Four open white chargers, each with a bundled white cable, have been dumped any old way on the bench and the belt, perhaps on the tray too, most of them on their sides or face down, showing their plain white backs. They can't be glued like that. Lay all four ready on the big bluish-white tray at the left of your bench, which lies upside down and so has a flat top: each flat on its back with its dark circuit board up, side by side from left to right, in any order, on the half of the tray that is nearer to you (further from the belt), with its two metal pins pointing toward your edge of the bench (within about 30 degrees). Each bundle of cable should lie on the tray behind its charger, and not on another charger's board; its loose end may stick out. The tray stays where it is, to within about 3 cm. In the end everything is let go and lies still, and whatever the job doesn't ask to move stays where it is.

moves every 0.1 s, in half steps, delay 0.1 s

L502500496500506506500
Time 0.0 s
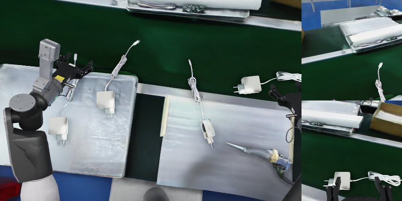C578 R603707310491556582599498512070e579702188 L441709330531559575592500462070e425699205

L504500491498512510500
L509498482497528523500
L512496475497540533500
L513494469497548540500
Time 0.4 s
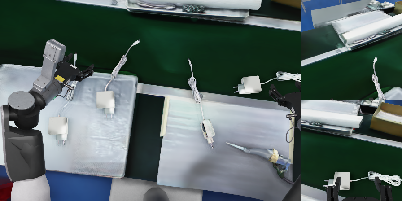C578 R603707310491556582599498512070e579702188 L443708327535564568584511446070e415693206

L517496464494554541500
L515496463495558543500
L512496466496558542500
L511496468497558540500
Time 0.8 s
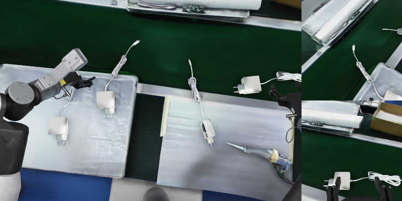C578 R603707310491556582599498512070e579702188 L447707320539575553555527421070e399680210

L510496470498558538500
L510496470501558535500e445396540
L510494470501560535500e454396539
L505496467502560538500
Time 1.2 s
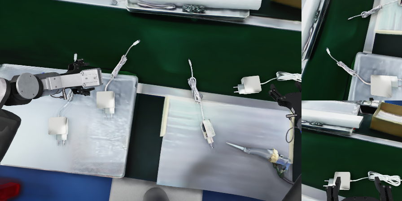C578 R603707310491556582599498512070e579702188 L451707313538585535509535407070e388663218

L508494471503560534500
L511492472505560530500e495464535
L515490474508560529500e499472534
L510490476509556530500
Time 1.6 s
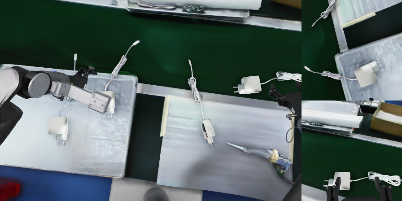C578 R603707310491556582599498512070e579702188 L452706306528594522455532417070e385652226

L516492476508554527500
L514492477507550525500
L508492480509548525500
L508492480511548526500
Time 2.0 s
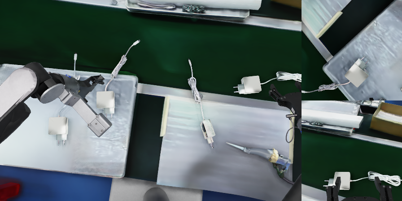C578 R603707310491556582599498512070e579702188 L455705301519597518426526438070e385646231

L512492477509548525500
L512490477511550526500
L511488479512552529500
L513502484511548526500
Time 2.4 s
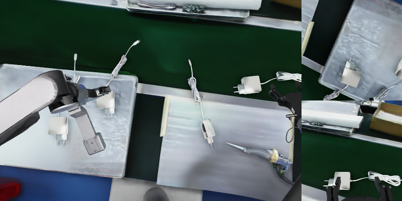C578 R603707310491556582599498512070e579702188 L456705297507598520406513469070e386638236

L513516490512544522500
L509542495507528516500
L508560501501516507500
L503554503498508504500
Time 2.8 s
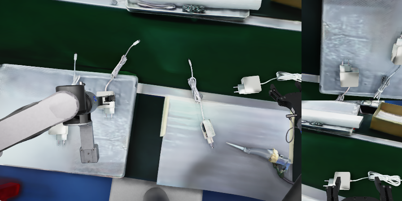C578 R603707310491556582599498512070e579702188 L458709296500596527400501494070e387636240

L499542502
L502522501e503492508
L501510498e500490504
hold
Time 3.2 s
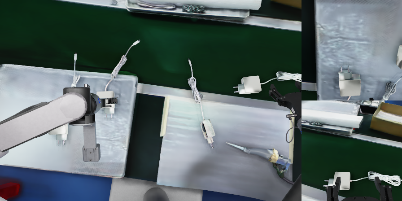C578 R603707310491556582599498512070e579702188 L458716296499597526400500497070e388637242

hold
hold
L503516503
L506532507
L506548507498498499500
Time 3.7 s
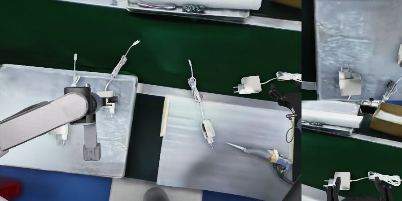C578 R603707310491556582599498512070e579702188 L458718298499596527400500497070e389637243

L503554508
L500554506
L500550506
L500542506
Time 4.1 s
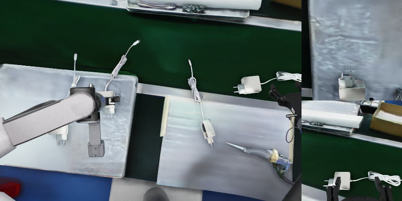C578 R603707310491556582599498512070e579702188 L459727300499596527400500496070e391640246

L498536504e509500515
L498526504e507494514
L498516506
L500506504
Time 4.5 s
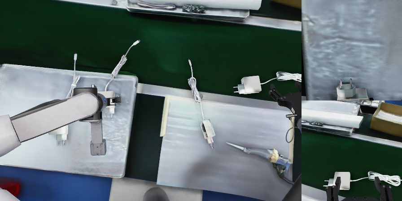C578 R603707310491556582599498512070e579702188 L459734301499597526400500496070e392641248

hold
L500502500500500500460
L500504500500500500460
L500502500500500500460
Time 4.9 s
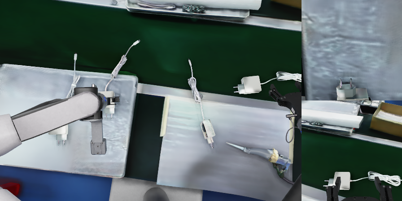C578 R603707310491556582599498512070e579702188 L459734301499597526400500496059e393641249

L500502500500500500460
L500502500500500500460
hold
L500494500
L500488500
R487494499507496494500 L502466501
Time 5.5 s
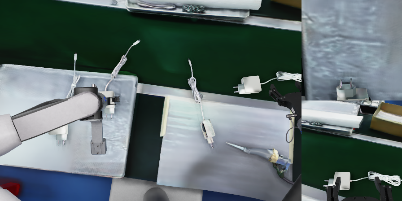C578 R603707310491556582599498512070e578702187 L459733301499597526400500496059e393640249

R477486499511494489500 L506446502499498497490
R448476496522486479500 L519428512494490489490
R424462495533480468500 L529420518488484482490
R402460490539474462500 L547416534481476473490
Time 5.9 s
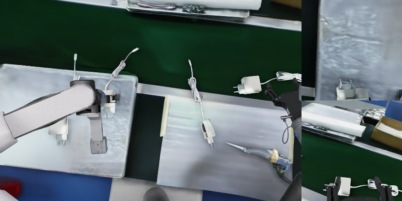C578 R597702310492546589597483518070e575702182 L461724300502598520401504491059e392638249

R394456489543472457500 L560416539474468463490
R392458489543472457500 L566414544471464460490e522472531
R391458488543472457500e511478442 L566414544468462461490e524472531
R392456489543470457500e526480459 L565416546468460461490
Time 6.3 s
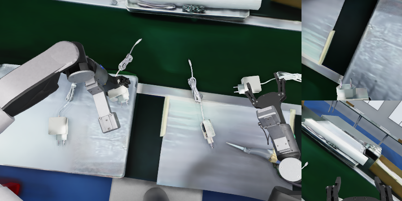C578 R577691309484518597581446523070e569700170 L474708306526597501410525465059e395634253

R391456488542470455500 L566418544468460461490
R393456491542472455500 L567418542469462459490
R393456491543470457500 L570416541467462459490
R395452494543470457500 L568418541465462458490e518494518
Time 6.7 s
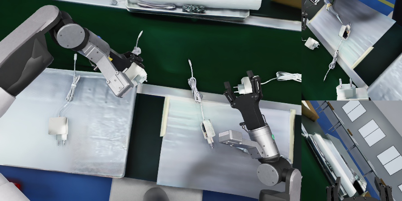C578 R555681307467495594554417514070e574698166 L488691313554584490433535434059e400632258

R396450495544470455500 L568420539467462459490e516496515
R397448499543472459500 L564422539468462461490
R401450505542474461500 L567420536466462460490
R413456518531480472500 L563426532468466463490
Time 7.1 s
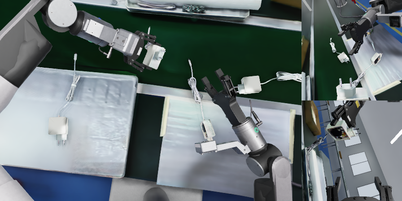C578 R532670306443480579521403491070e579700176 L504672322581557491470529409059e402633261

R427462531521486480500 L558432528471470465490
R449474529512494492500 L542452519480478475490
R468484526 L527470509487488484490
R486494514 L514482502495496491490
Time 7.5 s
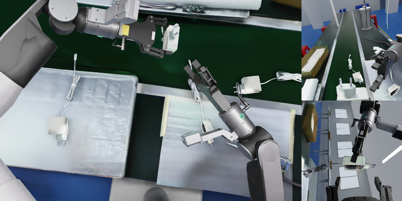C578 R521665311437478574514403482070e580702187 L513663326591541498491517402059e403635262

R495496507 L507492499
L503494499
L503494497
L503494499
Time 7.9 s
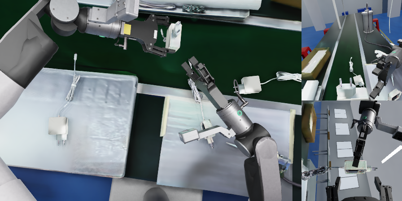C578 R521664312437477574514403482070e579702188 L513662327592540499491517402059e404636262

L501494498
L501496498
hold
hold
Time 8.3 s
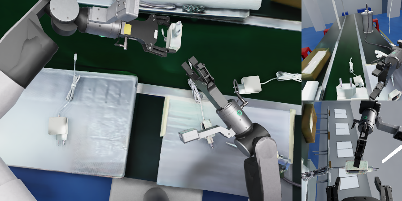C578 R521664312437478574514403482070e578703190 L514662326592539499491517402059e404636262

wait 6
R489494511
R478488523
R470482531
R471484534501500503500
R475486531
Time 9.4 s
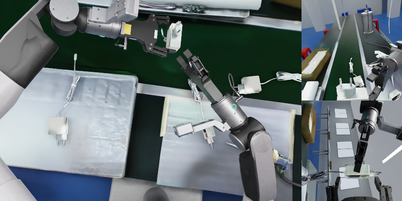C578 R516662318437477574514403483070e576703195 L514662326592539499491517402059e404636262

R476490527
R484492519
R488496513
R495500507
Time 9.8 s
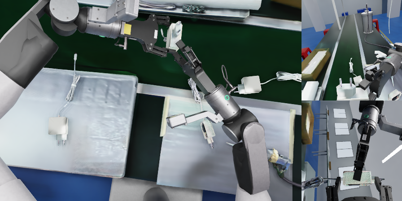C578 R512661322437477574515403482070e573704200 L514662326592539499491517402059e404636262

R497500503
R499500502501500498460e513498505
R499500502501500498460e513498505
R500500500500500500460
